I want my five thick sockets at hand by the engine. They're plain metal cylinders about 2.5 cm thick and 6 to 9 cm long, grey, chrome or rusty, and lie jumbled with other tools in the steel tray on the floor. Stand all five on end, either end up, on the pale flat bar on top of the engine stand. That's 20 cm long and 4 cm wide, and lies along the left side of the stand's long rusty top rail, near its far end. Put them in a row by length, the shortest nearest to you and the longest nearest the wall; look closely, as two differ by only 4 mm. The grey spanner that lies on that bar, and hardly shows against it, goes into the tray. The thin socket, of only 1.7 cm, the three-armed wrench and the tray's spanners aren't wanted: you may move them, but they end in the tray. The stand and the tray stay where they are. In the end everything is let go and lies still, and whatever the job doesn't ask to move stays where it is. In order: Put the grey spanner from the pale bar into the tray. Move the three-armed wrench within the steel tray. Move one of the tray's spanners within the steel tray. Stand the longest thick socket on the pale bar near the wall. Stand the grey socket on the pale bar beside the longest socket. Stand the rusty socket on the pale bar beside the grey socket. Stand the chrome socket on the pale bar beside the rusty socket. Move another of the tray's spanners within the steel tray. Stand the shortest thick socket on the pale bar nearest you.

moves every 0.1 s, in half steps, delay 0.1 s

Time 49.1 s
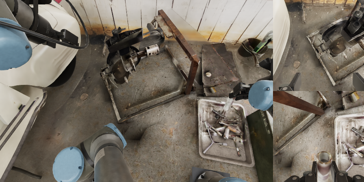C560 R596636323469593521592535482027 L432582353509589545599498486088

R465440495516488499490
R482470497508494499490
R492484499
hold
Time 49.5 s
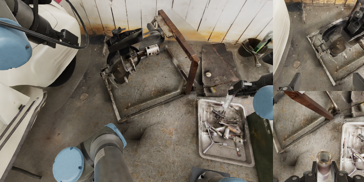C560 R591626322468591527593536492027 L432582353509589545599498486088

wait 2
R499494510
R495480540506494502490
R491460587512488501490
R482440634520482498490
R471430675526480498490
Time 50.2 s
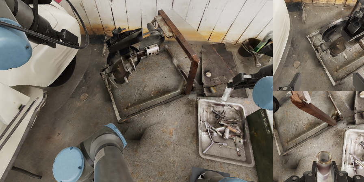C560 R590622332466589530593536498027 L432582353509589545599498486088

R458424708532474498490
R444428735536470499490
R429434752538468497490
R412446764540466499490
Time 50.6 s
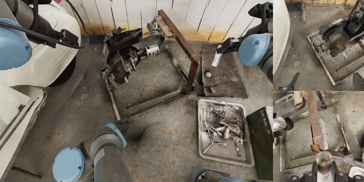C560 R582608370461582542592533520027 L432582353509589545599498486088

R396462763542466497490
R383480756542464499490
R372500737542466499490
R368514715540468499490
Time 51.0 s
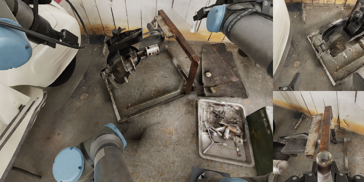C560 R563602418452570552585523547027 L432582353509589545599498486088

R366530687540470499490
R374538658536474499490
R385542625532476500490
R403540594526482498490
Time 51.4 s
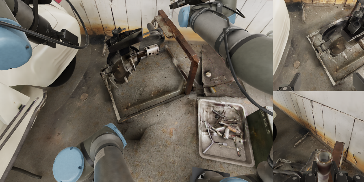C560 R540607451442557558575509566027 L432582353509589545599498486088

R425534566520486498490
R453522538512492499490
R479510518504496500490
R492502505
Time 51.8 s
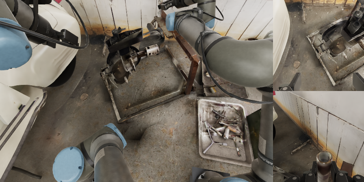C560 R527612462438551559569500572027 L432582353509589545599498486088

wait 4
R500504500
R500504500
R500506500
R500506500
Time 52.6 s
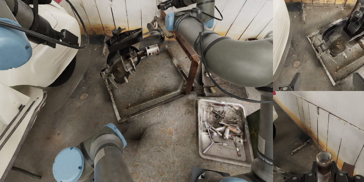C560 R527612463437551559569500573027 L432582353509589545599498486088

R502508498
R502508498
R502508498
R500504500
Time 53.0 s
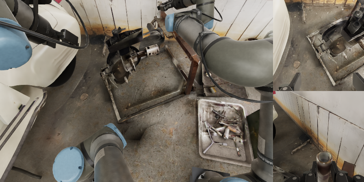C560 R527614462437551559569500573027 L432582353509589545599498486088

R500506500
R500504500
R502504500
R502504500
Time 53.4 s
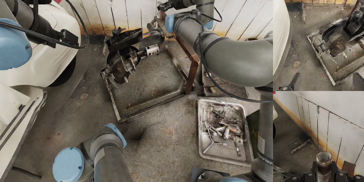C560 R527614462437551559569500573027 L432582353509589545599498486088

R502506500
R500506500
R500506500
R502504500
R502504500
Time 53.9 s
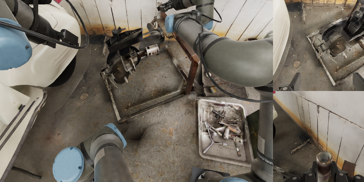C560 R527615462437551559569500573027 L432582353509589545599498486088

R502504500
R500504500
R500504500
R500500500
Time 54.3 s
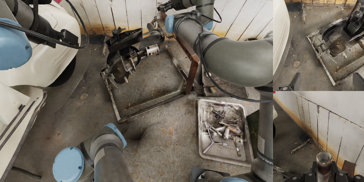C560 R527615462437551559569500573027 L432582353509589545599498486088

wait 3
R500500500500500500517
R500500500500500500517
R500500500500500500517
R500500500500500500511
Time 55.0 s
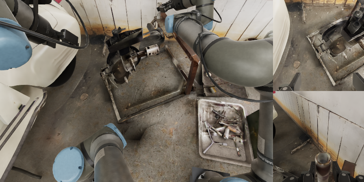C560 R527615462437551559569500573038 L432582353509589545599498486088

hold
hold
R513500493
R552500474498502494500
R604500444495502488500
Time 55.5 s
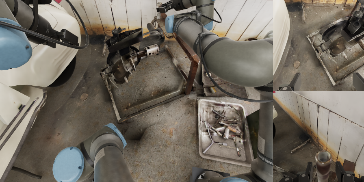C560 R528616462438551559569500573044 L432582353509589545599498486088

R655500408491504483500
R685508369488504481500
R700514332484504479500
R697524298484502479500
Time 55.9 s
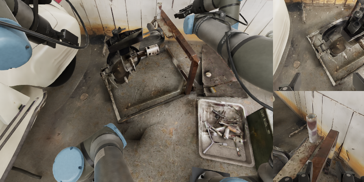C560 R556618443445561557570498571044 L432582353509589545599498486088

R681532275483500481500
R656540265483500485500
R627544274483500487500
R595544296485500491500
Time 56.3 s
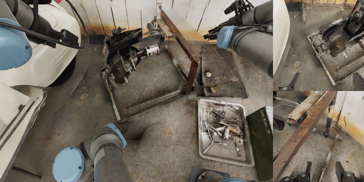C560 R588625403453573549570498571044 L432582353509589545599498486088

R562536339490498495500
R534522397494498496500
R515508455
R505500488
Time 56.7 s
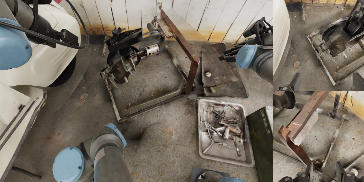C560 R598631377455578544570500572044 L432582353509589545599498486088

hold
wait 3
R502512498496502498500
R504554496484506495500
R509612487467510488500
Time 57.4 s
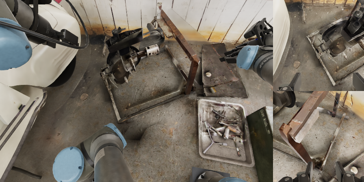C560 R599632376456579543570500571044 L432582353509589545599498486088

R514668473450512480500
R522704452438512471500
R529722430429512461500
R537722407426508454500
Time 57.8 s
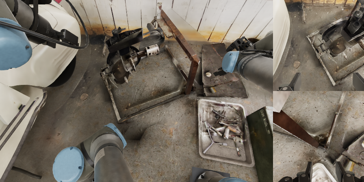C560 R603662369471594518576512564044 L432582353509589545599498486088

R546706390426504446500
R557682379429498439500
R563648379435492437500
R564614391443486438500
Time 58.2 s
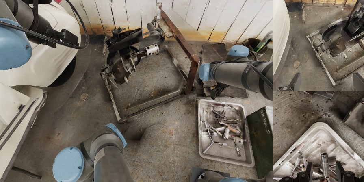C560 R612698349505596473582512557044 L432582353509589545599498486088

R561584407452482446500
R553560430460480453500
R542538453471482464500
R524522472482488477500
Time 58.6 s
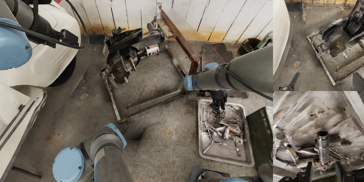C560 R622713333539577449577502563044 L432582353509589545599498486088

R511508489493494490500
hold
hold
hold
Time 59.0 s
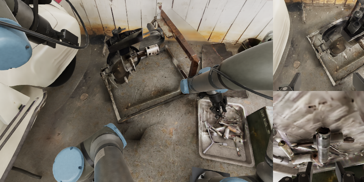C560 R625715331546571447575500566044 L432582353509589545599498486088

hold
R498514500
R500534500502496500500
R500544498502494500500
R500528498
R500510498
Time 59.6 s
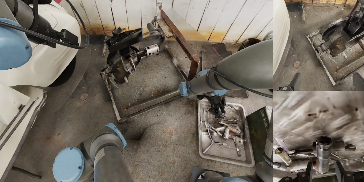C560 R625720331548572449573500568044 L432582353509589545599498486088

hold
hold
hold
R500500500498500500460
R500500500498500500460
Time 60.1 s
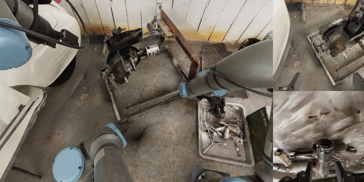C560 R625720331548572449573500568043 L432582353509589545599498486088

R500500500500500500460
R500500500500500500474
R500500500500500500476
R500500500500500500476
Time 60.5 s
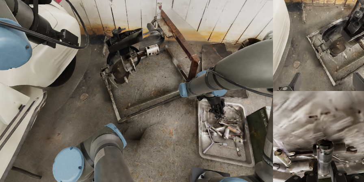C560 R625720331548571449573500569024 L432582353509589545599498486088

R500500500500500500476
hold
R500480500
R498460500
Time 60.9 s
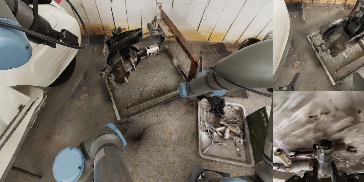C560 R625720331548571449573500569024 L432582353509589545599498486088

R494444500502500502490
R490442499
R475438492513502509490
R463434487521504514490
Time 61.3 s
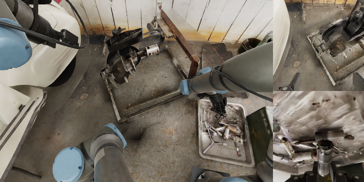C560 R624711330547572450573500568024 L432582353509589545599498486088

R446426482532506522490
R436422481534506525490
R430420477536506527490
R430420477536506527490
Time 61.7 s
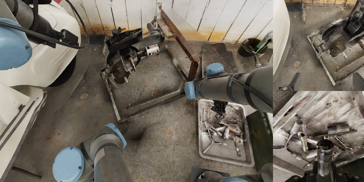C560 R614698327535586463576498565024 L432582353509589545599498486088

R430420477536506525490
R432420477536506525490
R432420475536506525490
R432418475536508525490
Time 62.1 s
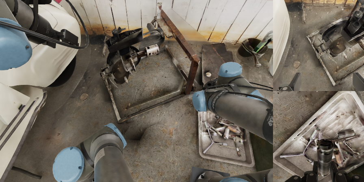C560 R601684322518597483579496562024 L432582353509589545599498486088

R430418477536508525490
R430418477536508525490
R430418477536506527490
R430418475536506527490
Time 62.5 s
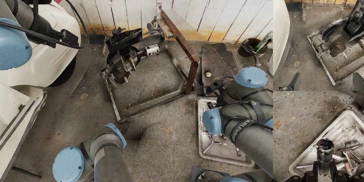C560 R589669318502600505582496557024 L432582353509589545599498486088

R434422477536506525490
R436424477534506523490
R448440482528504520490
R459452487521504514490
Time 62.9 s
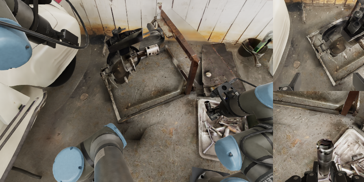C560 R577655313487595527585497553024 L432582353509589545599498486088

R479476494511502507490
R492488499
hold
hold
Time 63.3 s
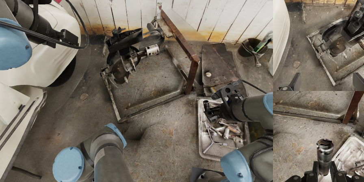C560 R573651312483593533586497552024 L432582353509589545599498486088

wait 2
R498494506
R488480523502500504490
R474456550504500506490
R460434581509498509490
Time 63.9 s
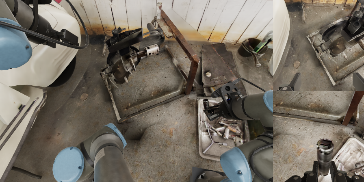C560 R572648315482592534586498552024 L432582353509589545599498486088

R450416610511498511490
R440408637513496515490
R430400662515496517490
R426402682517494517490
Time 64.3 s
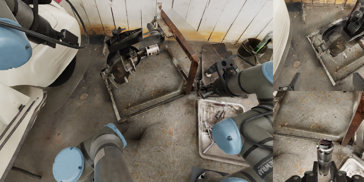C560 R562633336474588540585501553024 L432582353509589545599498486088

R423406700519494517490
R424418714519494519490
R425434722521494518490
R429452726521494518490
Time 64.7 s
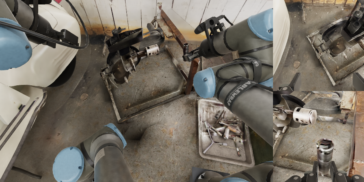C560 R548616373463579549582504557024 L432582353509589545599498486088

R435470722523492516490
R444488715521492516490
R451506700521492514490
R460522684521492512490
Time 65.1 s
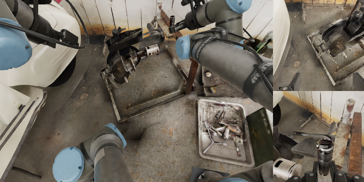C560 R537611413452566558579504561024 L432582353509589545599498486088

R468534661521492510490
R477540638519494511490
R483542616515494509490
R489540589513496507490
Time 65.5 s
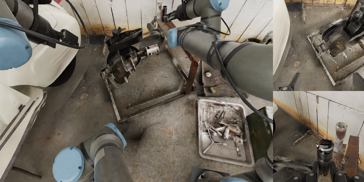C560 R531617442445555563576501565024 L432582353509589545599498486088

R493532563508496505490
R495520537506498504490
R497508516
R500502504
